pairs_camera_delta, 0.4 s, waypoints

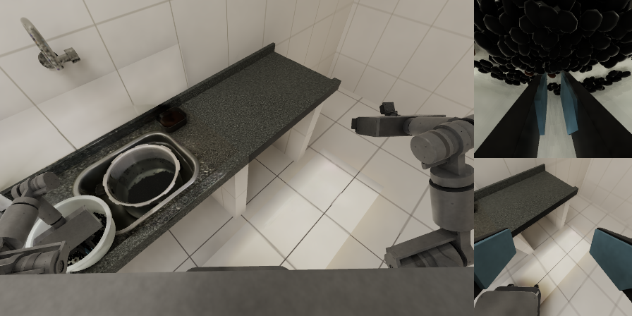R 382 -100 645, -2 -20 98, 100 -4 1, 82. L -481 317 755, 36 79 49, 69 -58 43, 14. Base. Camera 816, -1 -59 -81

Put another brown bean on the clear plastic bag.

R: position x=+0 y=+1 z=+0 rotation rx=+0.1 ry=+0.0 rz=+0.3 | L: rotation rx=+0.1 ry=-0.1 rz=+0.0 grip=-14 | base forward=+0 left=+0 turn_left=+0.0
